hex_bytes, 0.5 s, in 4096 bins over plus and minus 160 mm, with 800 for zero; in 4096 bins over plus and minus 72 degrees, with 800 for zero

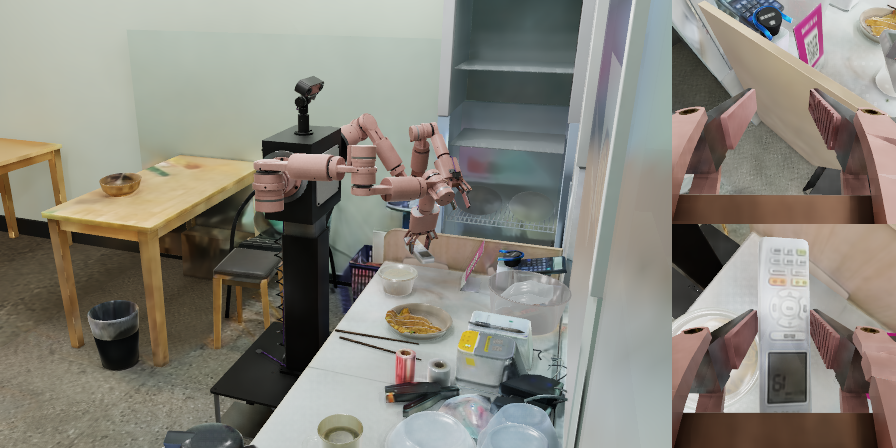R 274 784 1915, -1 87 49, 96 -13 24, 46. L 450 707 2133, 24 70 -68, -94 -1 -34, 49. Base. Camera 912, 0 34 94, 100 0 0

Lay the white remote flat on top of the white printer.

2798E53E9607771BB6909800800800800800800642800800800
